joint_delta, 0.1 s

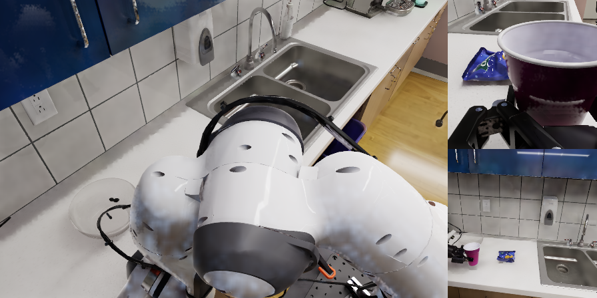R joints 34 45 -8 -121 -70 105 -18, 488 -27 92, 21 -94 -25, -98 -22 -1, 73. Camera 130 334 881, 44 -54 -72, -78 -63 0

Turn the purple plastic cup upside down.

R502506498505487497493501
